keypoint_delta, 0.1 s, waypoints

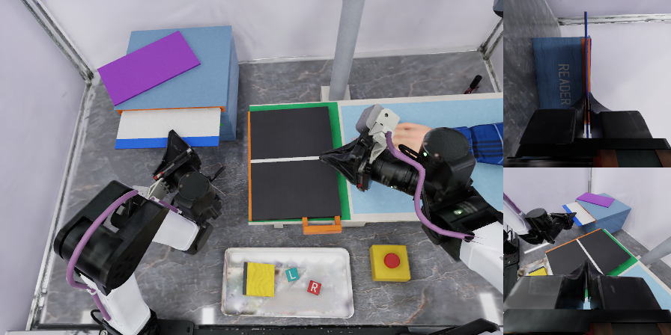R 79 596 309, -85 14 50, 51 -1 86, 0. L -243 690 418, -65 -1 76, 1 -100 -1, 4. Camera 835, -9 89 44, 100 10 0

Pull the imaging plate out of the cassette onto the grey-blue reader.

R500500500500501500500501500 L502501515504506504504497504
